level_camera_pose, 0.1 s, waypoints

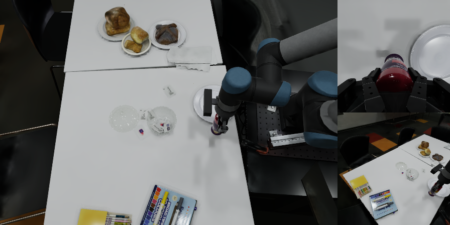R 196 938 441, 0 100 0, 7 0 100, 49. Camera 1060, 0 89 46, 100 0 0
R549734360500600500507500600049

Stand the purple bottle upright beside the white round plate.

R549739360500600500507500600009
